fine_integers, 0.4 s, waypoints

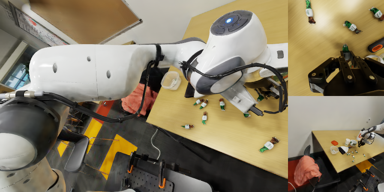R 505 -466 88, 6 -2 -100, 73 68 3, 21. Camera 214 -519 636, 38 71 -59, 25 -69 -67
50462,-46555,8838,12354,28228,24,2093

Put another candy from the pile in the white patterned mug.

58665,-48182,14405,12155,28368,-300,0
